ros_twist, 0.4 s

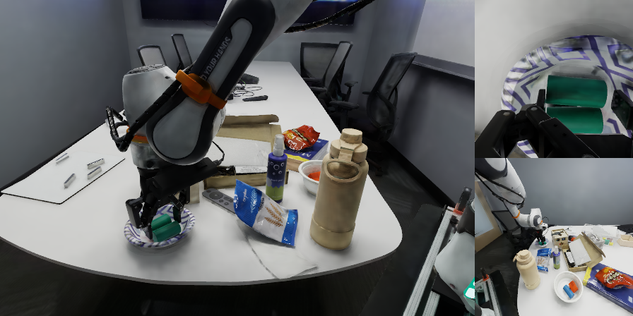R 533 306 32, 0 -1 -100, 0 100 -1, 70. Camera 78 566 448, 61 -67 -43, -73 -68 2

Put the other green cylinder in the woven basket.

twist: {linear: {x: -0.001, y: -0.002, z: 0.006}, angular: {x: 0.00, y: 0.00, z: 0.00}}
gripper: {position: 0.070}
